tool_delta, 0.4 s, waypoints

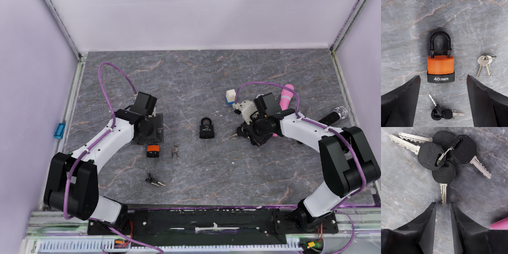R 206 958 458, -29 91 30, 71 0 70, 19. L -169 908 434, 5 93 37, 100 -6 1, 58. Camera 979, -3 88 47, 100 3 0

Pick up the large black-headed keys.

R502500506502502499499 L503499482497507499492
